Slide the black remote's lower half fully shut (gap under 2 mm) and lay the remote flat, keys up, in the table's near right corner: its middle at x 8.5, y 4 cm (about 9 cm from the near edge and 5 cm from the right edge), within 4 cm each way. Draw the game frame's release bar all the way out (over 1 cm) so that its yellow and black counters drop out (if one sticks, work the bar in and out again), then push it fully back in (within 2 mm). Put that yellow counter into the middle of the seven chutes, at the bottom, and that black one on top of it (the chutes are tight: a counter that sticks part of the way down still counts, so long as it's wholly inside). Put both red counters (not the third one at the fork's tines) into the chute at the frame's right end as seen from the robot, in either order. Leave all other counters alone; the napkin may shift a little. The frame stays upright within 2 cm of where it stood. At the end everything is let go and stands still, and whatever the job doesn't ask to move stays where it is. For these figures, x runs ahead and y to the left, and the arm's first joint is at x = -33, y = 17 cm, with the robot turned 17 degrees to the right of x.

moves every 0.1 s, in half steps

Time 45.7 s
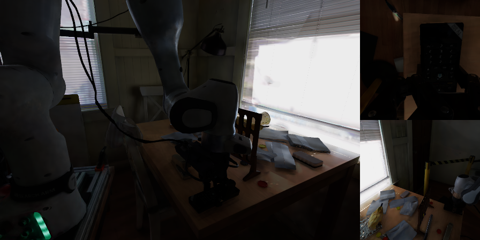C518 R525602362498600499453500588055e458445352

R504520490504496496490
R504516493504498496490
R506512497503498494490
R506512497503498494490
R506512497503496494490
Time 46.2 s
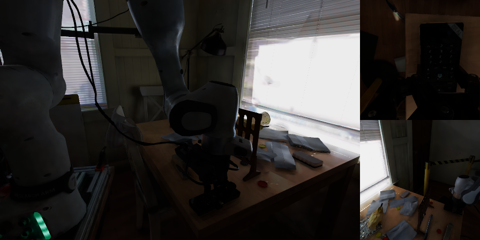C518 R525603362499600499452500588055e459446352

R503512497
R500508497
hold
hold
R499500504
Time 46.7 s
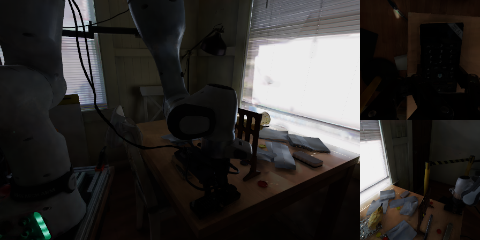C518 R525605361500600500451500587055e460446352

R499500504
hold
hold
hold
hold
hold
